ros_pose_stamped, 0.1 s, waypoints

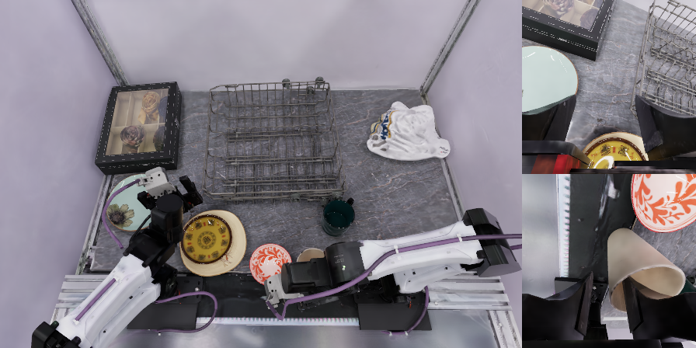R -2 -98 104, 5 22 -97, 96 25 11, 41. L 250 281 133, 93 22 -29, 29 -94 20, 85. Camera -171 9 950, 50 4 -87, 1 -100 -4
right_pose: {position: {x: -0.0024, y: -0.0985, z: 0.1040}, orientation: {x: -0.605, y: -0.788, z: -0.104, w: 0.048}}
right_gripper: {position: 0.0414}
left_pose: {position: {x: 0.2502, y: 0.2808, z: 0.1326}, orientation: {x: -0.785, y: -0.178, z: -0.594, w: 0.007}}
left_gripper: {position: 0.0852}

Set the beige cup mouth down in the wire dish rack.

right_pose: {position: {x: -0.0024, y: -0.0984, z: 0.1040}, orientation: {x: -0.605, y: -0.788, z: -0.101, w: 0.048}}
right_gripper: {position: 0.0416}
left_pose: {position: {x: 0.2500, y: 0.2798, z: 0.1325}, orientation: {x: -0.785, y: -0.178, z: -0.593, w: 0.007}}
